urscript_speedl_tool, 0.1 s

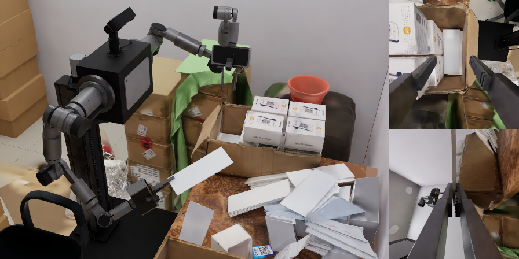R -92 1219 1425, 85 -33 41, 22 93 29, 3. L 146 978 1755, -6 96 -27, -97 1 25, 48. Camera 1331, 0 56 83, 100 0 0

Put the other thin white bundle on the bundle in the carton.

speedl(in_tool([-0.126, -0.049, 0.161, 0.05, -0.69, 0.23]), a=5) # right
rq_move(255) # right
speedl(in_tool([0.000, 0.000, 0.000, 0.00, 0.00, 0.00]), a=5) # left
rq_move(122) # left
